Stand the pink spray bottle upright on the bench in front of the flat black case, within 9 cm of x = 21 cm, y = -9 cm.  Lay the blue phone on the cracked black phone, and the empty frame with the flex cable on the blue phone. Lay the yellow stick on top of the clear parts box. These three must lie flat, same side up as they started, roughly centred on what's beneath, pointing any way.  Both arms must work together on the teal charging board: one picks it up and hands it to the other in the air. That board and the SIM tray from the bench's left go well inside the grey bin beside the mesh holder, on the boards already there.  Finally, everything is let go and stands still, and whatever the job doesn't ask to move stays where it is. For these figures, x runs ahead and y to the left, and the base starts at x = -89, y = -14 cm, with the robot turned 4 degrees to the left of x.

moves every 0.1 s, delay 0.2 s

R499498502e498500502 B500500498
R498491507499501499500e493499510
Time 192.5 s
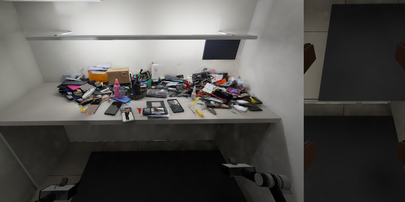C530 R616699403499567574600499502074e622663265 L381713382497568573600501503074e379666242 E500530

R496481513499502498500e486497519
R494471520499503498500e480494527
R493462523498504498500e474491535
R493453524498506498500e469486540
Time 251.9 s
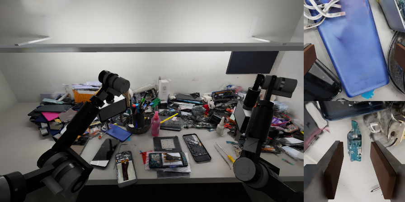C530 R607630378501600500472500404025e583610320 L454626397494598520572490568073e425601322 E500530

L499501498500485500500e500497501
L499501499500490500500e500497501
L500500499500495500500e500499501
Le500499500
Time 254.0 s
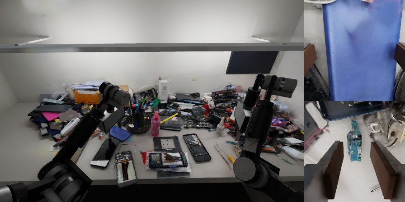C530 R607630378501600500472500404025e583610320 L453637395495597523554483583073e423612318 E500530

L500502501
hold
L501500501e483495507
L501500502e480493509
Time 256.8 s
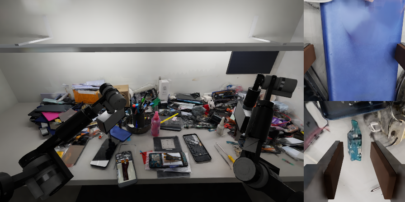C530 R607630378501600500472500404025e583610320 L453637395495597523554483583075e407606325 E500530

L500500500
L499501495
L498500496
Le497499501
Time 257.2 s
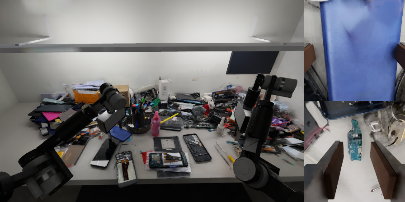C530 R607630378501600500472500404025e583610320 L453637394495597524554483583074e406605326 E500530

hold
L500500502
L501500502
L501500502
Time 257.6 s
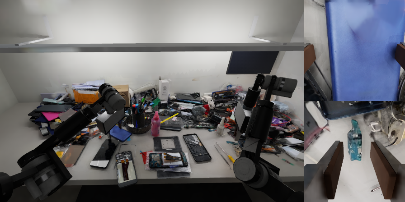C530 R607630378501600500472500404025e583610320 L453637395495597524554483583074e406606326 E500530

L501500502
L501500502
L501500502e495492504
L501499502e495491504
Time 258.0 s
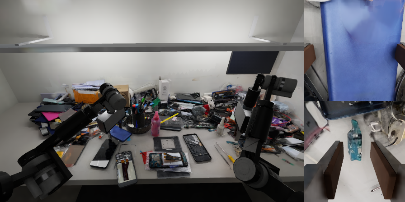C530 R607630378501600500472500404025e583610320 L453637395495597524554483583074e406604326 E500530

L499499503
L500500502
L501500502
hold
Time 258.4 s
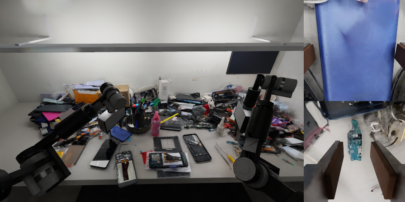C530 R607630378501600500472500404025e583610320 L454637396495597524554483583074e405603327 E500530

hold
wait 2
L501500501497500501500
L501501501496500502500
L502500501497500502500
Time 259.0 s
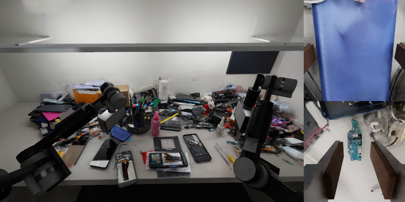C530 R607630378501600500472500404025e583610320 L454637397494597521554485583074e406601327 E500530

L501500502497500502500
L501500502
L501500501497500502500
L501501501495500503500
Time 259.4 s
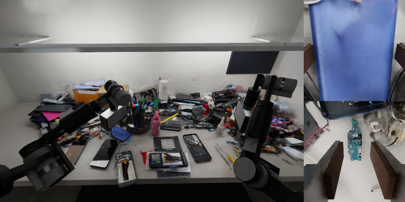C530 R607630378501600500472500404025e583610320 L454637397492598518554489583074e410596328 E500530

L502500501497500502500
L501500500498500501500
L500501500498500501500e501490502
L500502501498500502500e501490502
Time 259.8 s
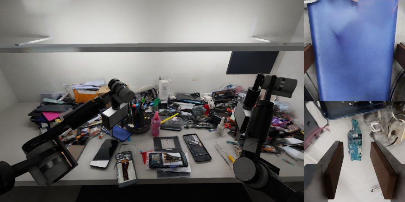C530 R607630378501600500472500404025e583610320 L455638398488599512554496584074e413592329 E500530

L499502501
L501502500498500501500
hold
L500500500500500500460
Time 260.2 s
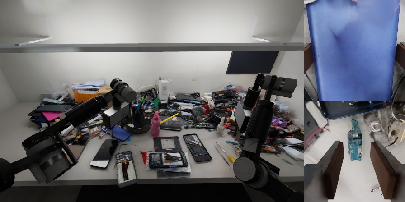C530 R607630378501600500472500404025e583610320 L455639398486599509554500584074e414589329 E500530

L500500500500500500460
L500500500500500500460
L500500500500500500460
L499500500500500500460
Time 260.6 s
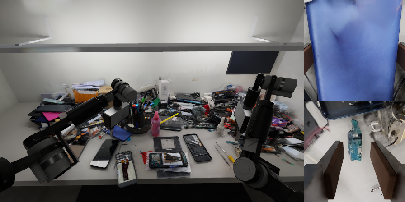C530 R607630378501600500472500404025e583610320 L455639398486599509555500584073e414589329 E500530

hold
hold
hold
hold
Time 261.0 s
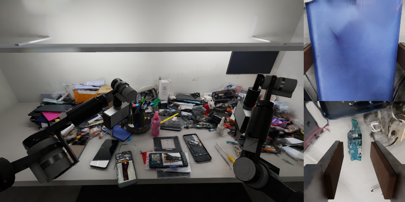C530 R607630378501600500472500404025e583610320 L455639398486599509554500584073e414588330 E500530

L504495496496503496490e499496501
L511484489489508486490e495490503
L512480489490509484490e493490503
L505490496496504493490e496496501
hold
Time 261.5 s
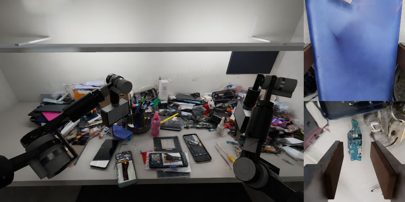C530 R607630378501600500472500404025e583610320 L459634394502600498562500578073e413586330 E500530

hold
hold
hold
L496499495499500498490e491505501
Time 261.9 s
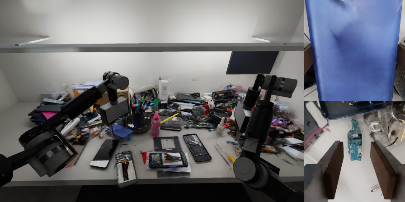C530 R607630378501600500472500404025e583610320 L459633394503600498563500578073e411586330 E500530

L486496482496501495490e472515502
L477496472494501493490e460521501
L479498477495501495490e467517499
L490500491e487506499
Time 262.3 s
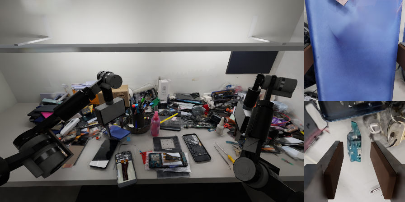C530 R607630378501600500472500404025e583610320 L454631387510599492564500577073e405589331 E500530

hold
hold
hold
hold
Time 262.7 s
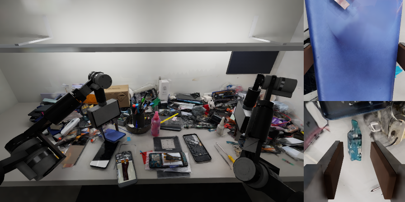C530 R607630378501600500472500404025e583610320 L451631384511599490564500577073e398593330 E500530

L500499500502503500490e498501500
L498497498506511501490e492504500
L496496493509522502490e485507499
L496495487512530503490e480509498
L497497480513535504490e476511497
L497501472512538505490e474511496
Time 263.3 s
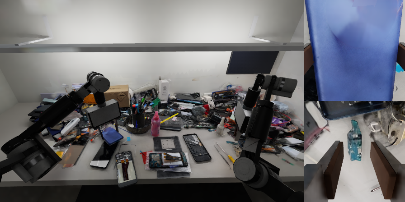C530 R607630378501600500472500404025e583610320 L450629381507600501585493552073e392595330 E500530

L497503467510538506490e475511495
L497505467508534505490e479509495
L497506472506526504490e482508496
L497504482503515503490e490504498
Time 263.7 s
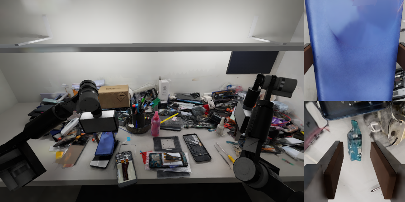C530 R607630378500600500472500404025e583610320 L449630368504599514600497495073e383599328 E500530

L499502494501505501490e497501499
hold
hold
hold
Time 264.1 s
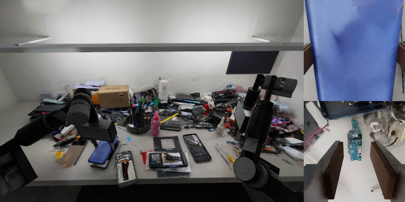C530 R607630378500600500472500404025e583610320 L449631363503599516598499482073e379601327 E500530

hold
L500505500e501504499
L500514500e501513496
L500515499e502514495
L500507499e501507498
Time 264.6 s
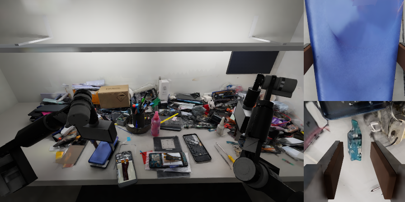C530 R607630378500600500472500404025e583610320 L449634363503599517598500482073e379603326 E500530

hold
hold
hold
hold
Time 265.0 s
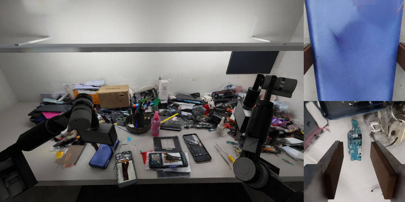C530 R607630378500600500472500404025e583610320 L449636363503599517598500482073e380605325 E500530

L501500500500500500514
hold
hold
hold
hold
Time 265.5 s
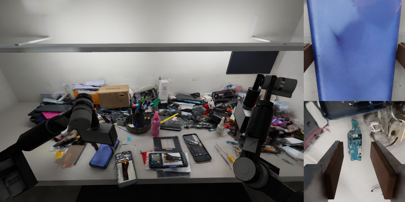C530 R607630378500600500472500404025e583610320 L449636363503599517598500482075e380605326 E500530

hold
L500496500
L500492500
L500489500e512504500
L500487500e515506499
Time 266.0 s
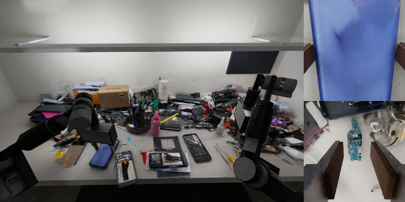C530 R607630378501600500472500404025e583610320 L449634363503599516598500482075e381605326 E500530

L502489500
L501494500
hold
hold
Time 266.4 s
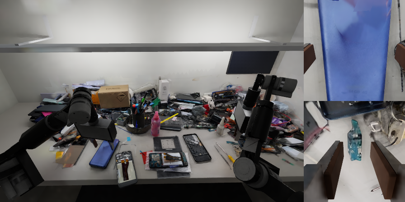C530 R607630378501600500472500404025e583610320 L449630363503599516598500482075e384605326 E500530

hold
L498499503498502501500e499495502
L494497511496506503500e497484506
L489493519495510504500e494473509
L485488522493512503500e492466510
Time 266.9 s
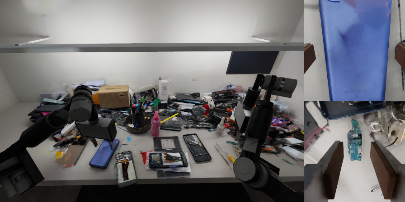C530 R607630378501600500472500404025e583610320 L448629365502599513597501477074e383601327 E500530

L484484522493511502500e493464509
L486484520495508501500e494469507
L492490512497505500500e496480504
L497496504e498492501
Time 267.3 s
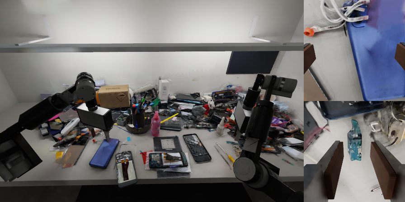C530 R607630378501600500472500404025e583610320 L442624374500600503592501461074e381590330 E500530

hold
hold
hold
hold
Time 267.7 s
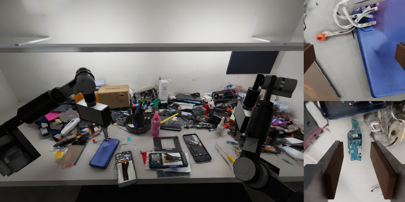C530 R607630378501600500472500404025e583610320 L441623375500600502591500459074e380586331 E500530

Le500500500
L500500500500504500500e500499500
L499500501499508500500e500499500
L499499501499511500500e501499500
L500499501500514500500e500499500
L500499501500517500500e500498500
L499499501500519501500e500498500
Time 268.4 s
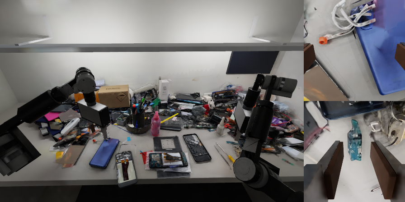C530 R607630378501600500472500404025e583610320 L441622376501600501583500444074e380585331 E500530

L498499502500520501500e500498500
L499499502500522500500e500498500
L499498502500523500500e500498500
L499498502500523500500e500497501
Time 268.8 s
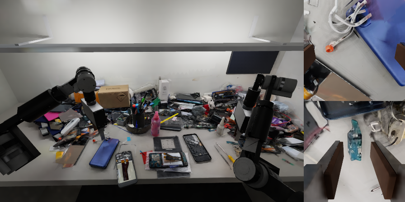C530 R607630378501600500472500404025e583610320 L440622377500600501559501420074e380584331 E500530

L499499502499523500500e500497501
L498499502499522501500e501497501
L499498501500521501500e501498500
L499499501500521500500e500499500
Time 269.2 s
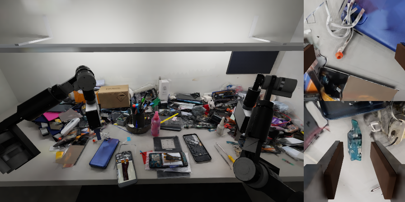C530 R607630378501600500472500404025e583610320 L440621378500600500526500404074e380583331 E500530

L499499502500519500500e499498500
L499499502500517500500e500498500
L500499501500515500500e500499500
L500499501500511500500e500499500
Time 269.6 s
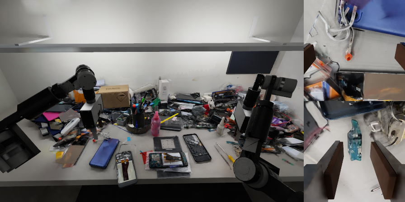C530 R607630378501600500472500404025e583610320 L439621378500600500495500400074e380583332 E500530

L499499501500508500500e500499500
L500500500500505500500e500499500
Le500500500
hold
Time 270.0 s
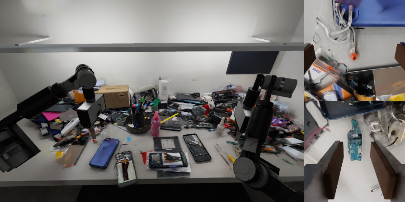C530 R607630378501600500472500404025e583610320 L439621378500600500482500402074e380582332 E500530

hold
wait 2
L500500500500500500460
L500500500500500500460
L500500500500500500465
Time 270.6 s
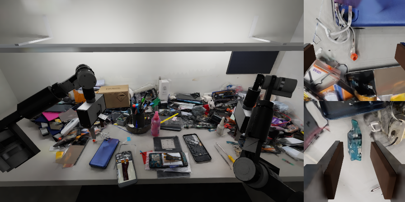C530 R607630378501600500472500404025e583610320 L439621378500600500482500402051e380582332 E500530

L500500500500500500477
L500500500500500500492
hold
hold
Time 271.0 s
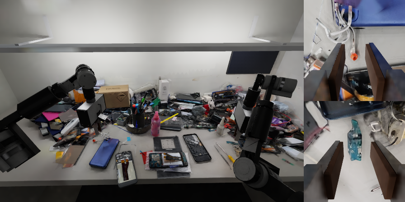C530 R607630378501600500472500404025e583610320 L439621378500600500482500402017e379583332 E500530

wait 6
L493510502498500494500e486510496
L481527506495500482500e459528487
L477528507496499481500e456529484
L486513503499499493500e479514492
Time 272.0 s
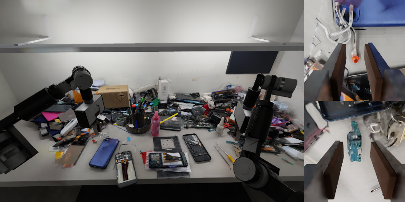C530 R607630377500600500472500404025e583610320 L437626380514599497481499402017e374586330 E500530

L496503500
hold
hold
hold
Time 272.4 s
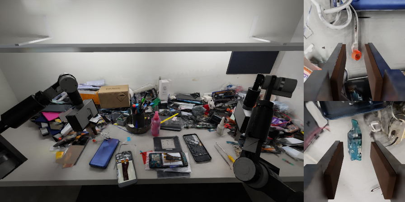C530 R607630378501600500472500404025e583610320 L433629381520598496482500402017e366592327 E500530

L501509500e500504499
L504526500e499513496
L505529499e499514496
L502514498e499507498
L500502499
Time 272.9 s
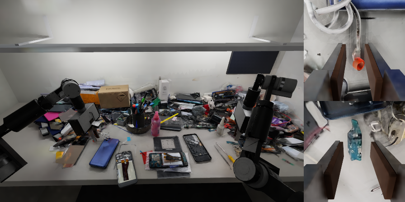C530 R607630378501600500472500404025e583610320 L434638381520598496482500402017e366594326 E500530

hold
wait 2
L500500500500500500495
L500500500500500500495
L500500500500500500494
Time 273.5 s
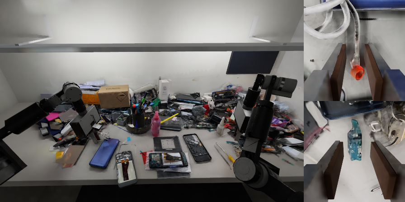C530 R607630378501600500472500404025e583610320 L434638380520598496482500402014e366596326 E500530

L500500500500500500495
L500500500500500500495
L500500500500500500495
L500500500500500500495
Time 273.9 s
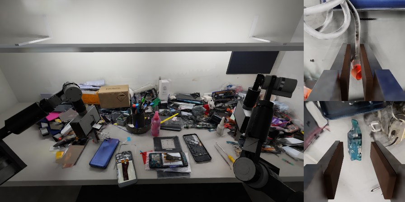C530 R607630378501600500472500404025e583610320 L434638380520598496482500402008e366596326 E500530

L500500500500500500495
L500500500500500500495
L500500500500500500506
hold
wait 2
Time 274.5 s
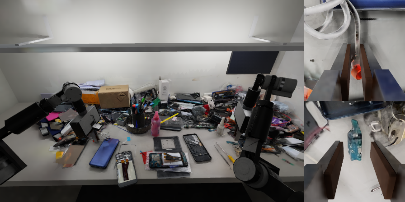C530 R607630378501600500472500404025e583610320 L434638380520598496482500402008e366596326 E500530

L500498502500495500500e501499501
L502493506500484502500e505498502
L504490508500477503500e509497504
L504492506500483502500e507497503
